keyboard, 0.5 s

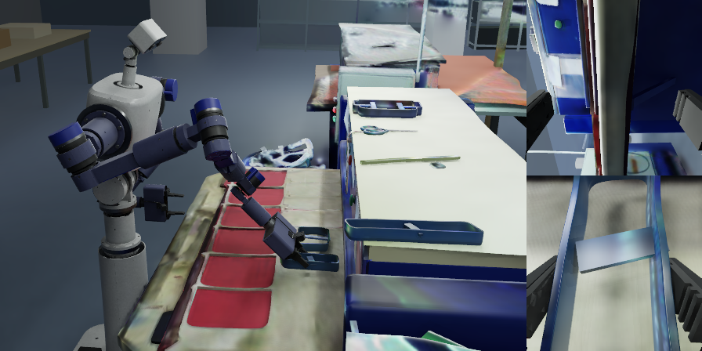R 125 872 1657, 70 71 -7, -11 1 -99, 54. L -334 971 2316, 99 1 -12, -1 100 -1, 68. Base. Head -3 48. Camera 993, 0 34 94, 100 0 0

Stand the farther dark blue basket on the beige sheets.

R> d5 f28 s1 x40 B 0 0 0.1
